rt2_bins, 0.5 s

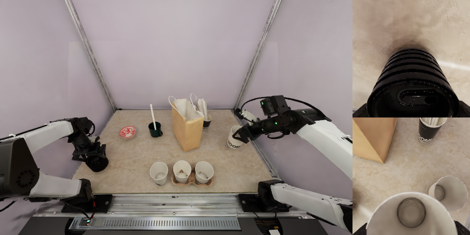R 240 -325 235, 50 31 -81, 57 -82 4, 87. L 189 441 88, -1 0 -100, 21 -98 0, 94. Camera -155 -4 663, 77 0 -64, 0 -100 0

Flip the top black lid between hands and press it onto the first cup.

0 89 154 100 127 124 200 26 128 128 128 127 129 128 1
